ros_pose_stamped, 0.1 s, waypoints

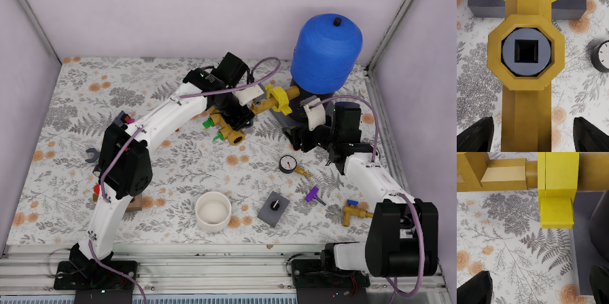R 373 -224 164, 69 46 -56, 54 -84 -3, 66. L 406 -80 158, 23 -48 -85, -86 -50 5, 57. Camera -161 4 956, 49 -4 -87, -1 -100 4
right_pose: {position: {x: 0.3727, y: -0.2237, z: 0.1639}, orientation: {x: -0.849, y: -0.240, z: -0.448, w: 0.147}}
right_gripper: {position: 0.0663}
left_pose: {position: {x: 0.4059, y: -0.0800, z: 0.1581}, orientation: {x: 0.836, y: -0.475, z: 0.227, w: 0.156}}
left_gripper: {position: 0.0572}

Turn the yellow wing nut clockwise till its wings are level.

right_pose: {position: {x: 0.3386, y: -0.2399, z: 0.1494}, orientation: {x: -0.883, y: -0.286, z: -0.356, w: 0.106}}
right_gripper: {position: 0.0676}
left_pose: {position: {x: 0.4062, y: -0.0744, z: 0.2088}, orientation: {x: 0.828, y: -0.474, z: 0.254, w: 0.159}}
left_gripper: {position: 0.0583}
